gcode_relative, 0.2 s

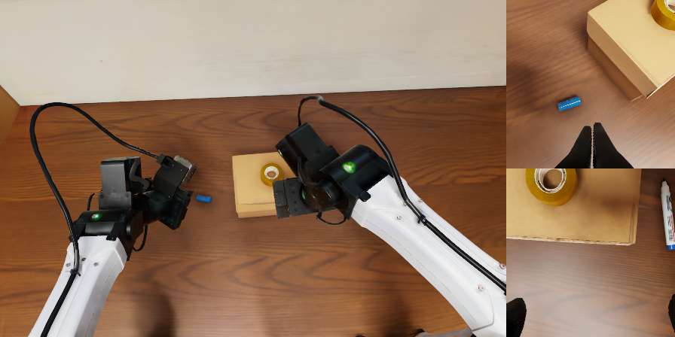R 306 -72 201, 33 4 -94, 15 -99 1, 91. L 340 177 169, 55 -42 -72, -59 -81 3, 0. Camera 43 31 792, 50 0 -87, -4 -100 -2

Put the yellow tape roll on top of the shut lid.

T1 G91 G1 X0.9 Y0.1 Z-0.1 A0.0 B0.0 C0.0 S91.8
